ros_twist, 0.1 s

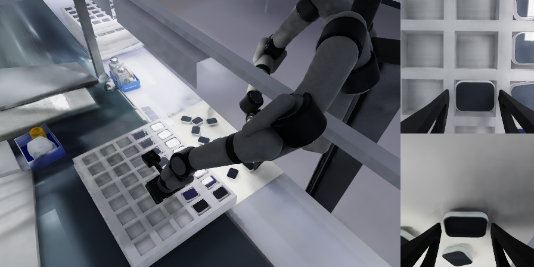R 186 109 7, 9 13 -99, -84 54 0, 55. L 430 359 83, 35 -24 -90, -57 -82 0, 55. Camera 170 806 846, 20 -67 -71, -96 -29 0

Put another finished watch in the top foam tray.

right_twist: {linear: {x: 0.002, y: 0.002, z: 0.028}, angular: {x: 0.00, y: 0.00, z: 0.00}}
right_gripper: {position: 0.055}
left_twist: {linear: {x: 0.010, y: -0.002, z: 0.016}, angular: {x: 0.00, y: -0.04, z: -0.03}}
left_gripper: {position: 0.062}
